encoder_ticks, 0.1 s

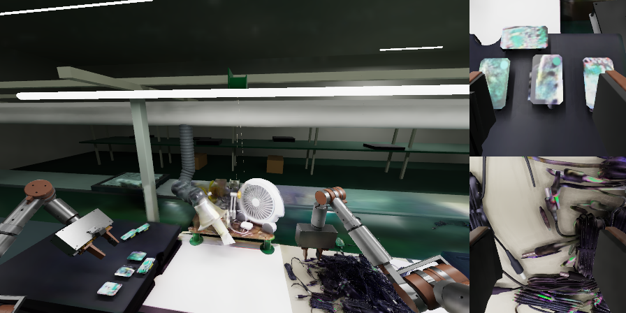R joints -39 68 77 -75 29 118 22, 698 -327 108, 5 0 -100, -5 -100 0, 47. L joints -124 -49 83 -87 -89 115 64, 613 473 216, -7 -71 -70, -100 10 0, 49. Torso joints 433. Base. Camera 132 2 693, 97 1 -25, 1 -100 0
1602,2821,2926,1199,2379,3394,2302,47,639,1487,2988,1061,1032,3357,2774,49,433,0,0,2048

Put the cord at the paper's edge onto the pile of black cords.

1652,2892,2889,1286,2348,3355,2272,48,639,1487,2988,1061,1032,3357,2774,49,433,0,0,2048
